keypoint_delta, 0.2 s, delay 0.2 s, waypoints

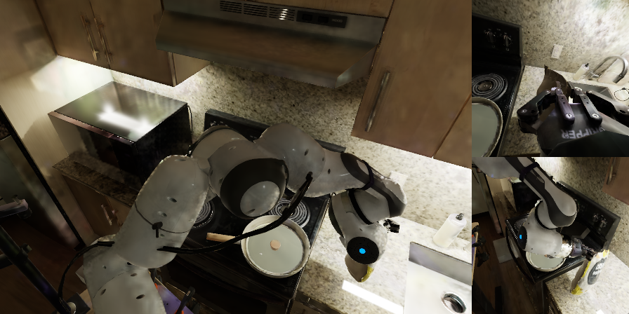R 476 771 587, 53 52 67, 84 -24 -48, 21. Camera 1097, 0 65 76, 100 0 0

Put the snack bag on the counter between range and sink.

R510561492518493492483503512
